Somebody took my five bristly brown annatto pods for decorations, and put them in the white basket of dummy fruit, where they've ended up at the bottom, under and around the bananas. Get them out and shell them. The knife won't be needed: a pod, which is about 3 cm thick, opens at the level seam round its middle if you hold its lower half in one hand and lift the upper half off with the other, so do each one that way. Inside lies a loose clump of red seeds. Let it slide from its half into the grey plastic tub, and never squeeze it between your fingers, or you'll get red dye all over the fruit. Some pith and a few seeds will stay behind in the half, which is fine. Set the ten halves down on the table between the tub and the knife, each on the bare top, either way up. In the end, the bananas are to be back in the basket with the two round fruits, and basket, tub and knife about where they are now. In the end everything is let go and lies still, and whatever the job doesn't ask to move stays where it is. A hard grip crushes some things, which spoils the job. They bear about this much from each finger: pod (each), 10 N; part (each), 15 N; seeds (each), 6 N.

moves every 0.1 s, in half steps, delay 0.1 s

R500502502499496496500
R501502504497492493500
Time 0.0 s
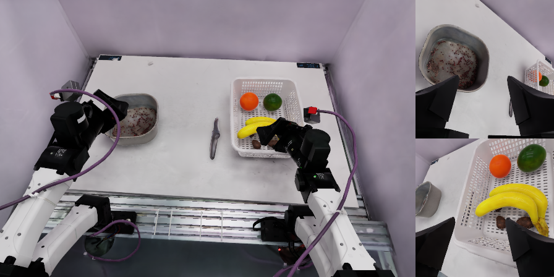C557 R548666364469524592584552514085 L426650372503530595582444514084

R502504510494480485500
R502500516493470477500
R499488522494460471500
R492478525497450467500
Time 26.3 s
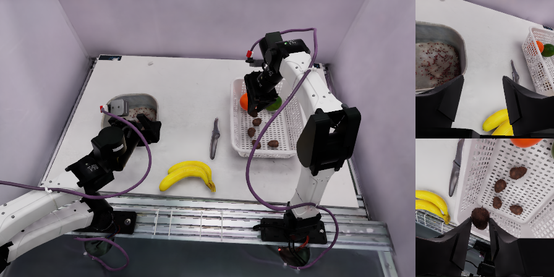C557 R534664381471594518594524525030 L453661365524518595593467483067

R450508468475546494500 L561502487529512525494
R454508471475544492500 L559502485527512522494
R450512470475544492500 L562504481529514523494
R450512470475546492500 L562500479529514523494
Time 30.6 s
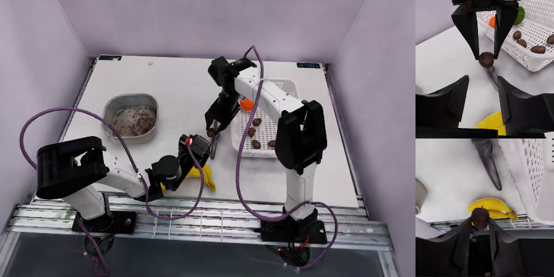C557 R502676368478598502582519447030 L495675359553503585582523448050

R500494500 L524498526
R500494500 L521496519501500496495
R500494500 L520496517501502496495
R500494500 L518496517501502496494
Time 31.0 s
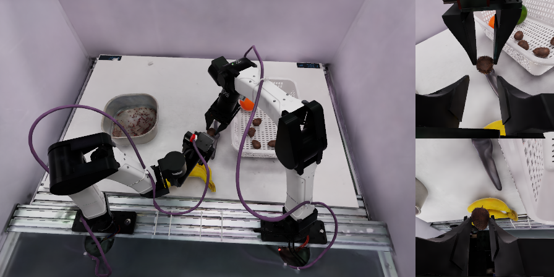C557 R502676368478598502582519447030 L498676362553503585582523448047

L516496517501502496494
L514496514501500496495
L514496514
L512496514
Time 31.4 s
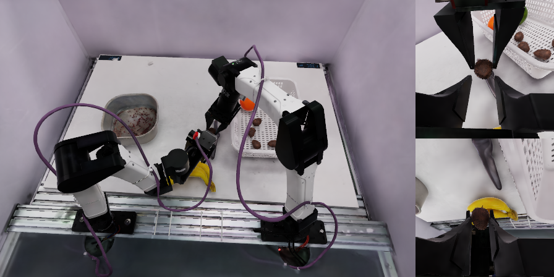C557 R502675367478598502582519447030 L500677364553503585582523448040

L508494511
L509494509
L507492507
L507492505
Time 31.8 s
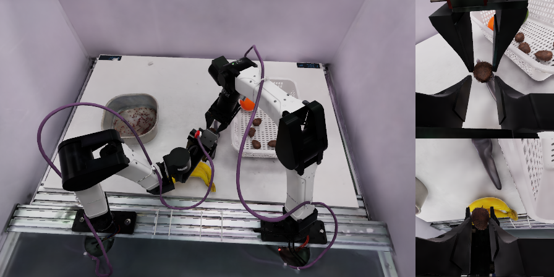C557 R502675367478598502582519447030 L500678366552503585582523448040

L503492505
L506490503
L506490503
L504492503
L504492503
L502496502
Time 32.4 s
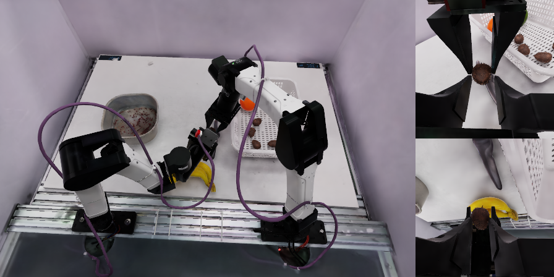C557 R502675367478598502582520447030 L501677366553503585583522448040

hold
hold
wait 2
L500500500500500498495
L500500500500500498495
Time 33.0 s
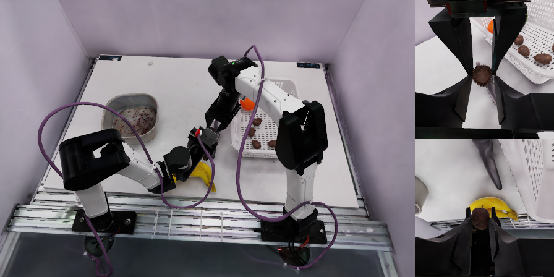C557 R502675367478598502582520447030 L501677366553502585583522448040

L500500500500500500494
L498502498500500500494
L498502498500500500494
L498502498500500500494
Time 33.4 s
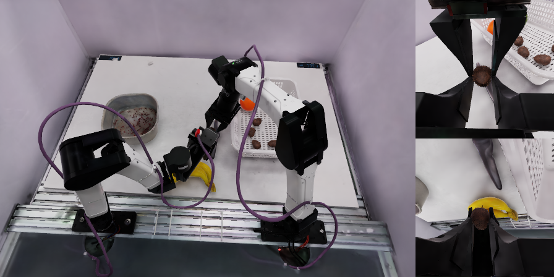C557 R502675367478598502582520447030 L501677366553502585583522448031

hold
hold
hold
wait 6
R500502500500500500514
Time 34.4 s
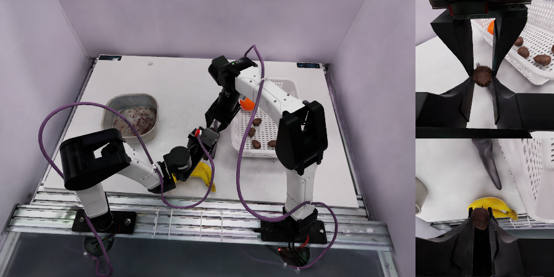C557 R502675367478598502582519447030 L501677366553501585583521448030

R500502500500500500513
R500502500500500500510
L500504500
L500504500
